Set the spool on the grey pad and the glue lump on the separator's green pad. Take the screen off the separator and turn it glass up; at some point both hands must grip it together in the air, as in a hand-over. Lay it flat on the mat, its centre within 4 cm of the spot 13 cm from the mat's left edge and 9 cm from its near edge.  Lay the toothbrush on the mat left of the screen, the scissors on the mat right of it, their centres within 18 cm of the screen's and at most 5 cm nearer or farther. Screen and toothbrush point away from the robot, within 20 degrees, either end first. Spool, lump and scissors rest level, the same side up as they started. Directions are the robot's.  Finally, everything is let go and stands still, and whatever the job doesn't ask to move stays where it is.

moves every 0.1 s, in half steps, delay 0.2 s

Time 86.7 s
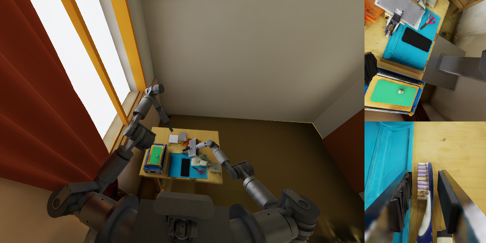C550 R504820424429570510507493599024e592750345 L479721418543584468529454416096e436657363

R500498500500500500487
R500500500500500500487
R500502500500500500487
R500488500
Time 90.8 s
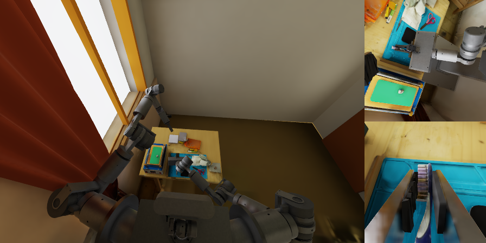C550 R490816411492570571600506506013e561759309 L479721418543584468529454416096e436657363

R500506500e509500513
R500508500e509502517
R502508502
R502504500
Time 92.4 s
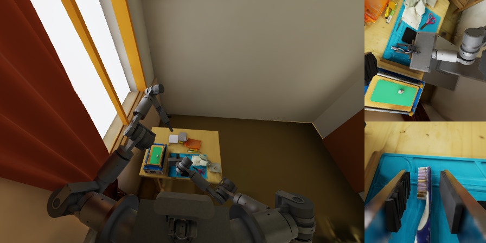C550 R490816410492569571600506506027e563760310 L479721418543584468529454416096e436657363

R501484492500500500533e513506515
R504476494502500498533
R499480490500500500511
R499480490
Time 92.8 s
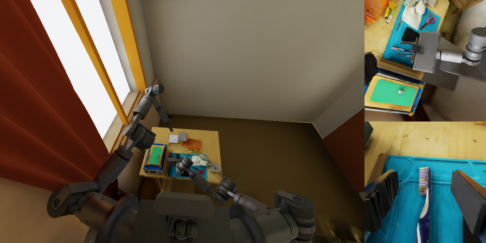C550 R490812407492570571600506506055e565762310 L479721418543584468529454416096e436657363

R501476488
R501480490e511504511
R500492496e511502515
R502496502
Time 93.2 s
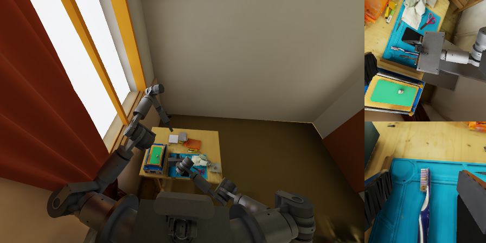C550 R490808405492570571600506506060e565763309 L479721418543584468529454416096e436657363

hold
hold
hold
R508502501e504502502
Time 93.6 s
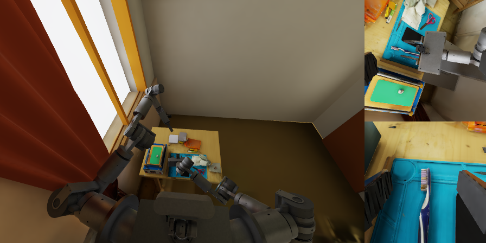C550 R491807405492570571600506506060e567763311 L479721418543584468529454416096e436657363

R531508508494504502500e519510507
R561514513488508505500e537520515
R590516517484510505500e560530518
R616516515483510507500e578538518
R635510512483510509500e598544517
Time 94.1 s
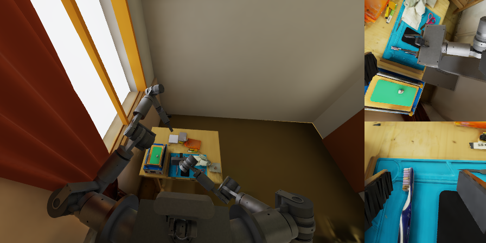C550 R500809406493574567600508502060e573767312 L479721418543584468529454416096e436657363

R651504504483508509500e612544516
R658492494485504507500e623540513
R663480479486500507500e635536506
R664468465490494505500e640530499
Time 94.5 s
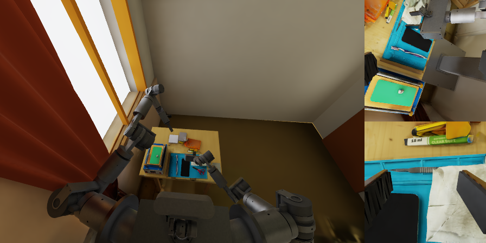C550 R528810407491582557599515494060e594775316 L479721418543584468529454416096e436657363

R661460452494488500500e644520491
R654454436496482494500e641510487
R643454425499480490500e637500481
R626456418501478488500e629494478
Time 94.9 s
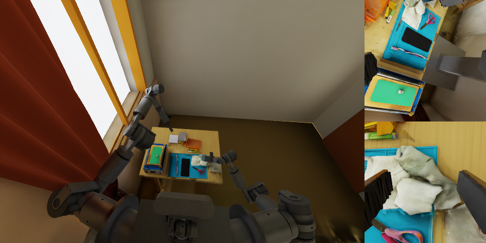C550 R562802397485586549599517501060e623780315 L479721418543584468529454416096e436657363

R612462415501476484500e615488477
R596468420503478484500e598484476
R577476430503480486500e581484480
R554484446501486488500e559484485
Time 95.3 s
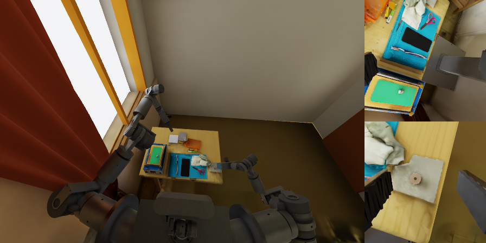C550 R587793379485587547598507518060e648779311 L479721418543584468529454416096e436657363

R531486465509494491500e541490485
R522488468512496493500e537494481
R522488468512496493500e537494481
R522488468512496493500e537494481
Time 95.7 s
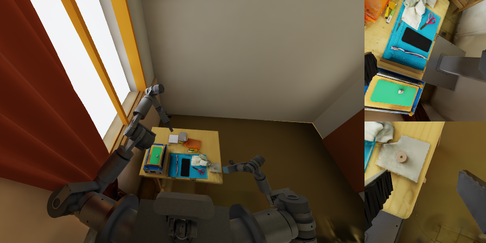C550 R594791373485590542597504525060e656777310 L479721418543584468529454416096e436657363

R522488468512496493500e537494481
R522488468512496493500e537494481
R522490468512496493500e537494481
R522490468512496493500e537494481
R522490468512496493500e537494481
R522490468512496493500e537494481
R522490468512496493500e537494481
R522490468512496493500e537494481
R522490468512496493500e537494481
R522490468512496493500e537494481
R522490468512496493500e537494481
R513522507492506499500e500500500
R535562515474514498500e500500500
R539570513472516498500e500500500
R518534505486508499500e500500500
R504506500
hold
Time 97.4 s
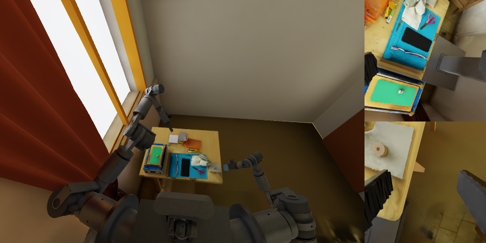C550 R600801376489595530598506517060e656777310 L479721418543584468529454416096e436657363

hold
hold
hold
hold
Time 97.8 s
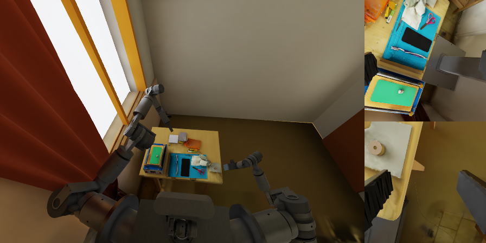C550 R600802376489595529598506516060e656777310 L479721418543584468529454416096e436657363

hold
hold
hold
hold
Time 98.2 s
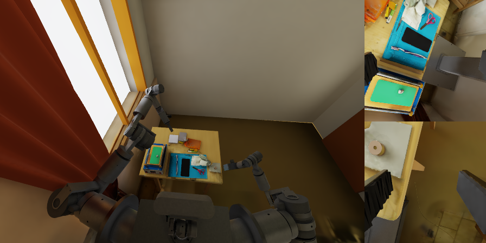C550 R600802376489595529598506516060e656777310 L479721418543584468529454416096e436657363

hold
hold
hold
hold
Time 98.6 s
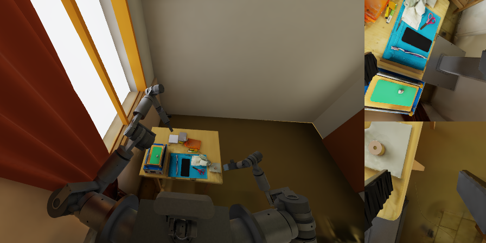C550 R600802376489595529598506516060e656777310 L479721418543584468529454416096e436657363

done
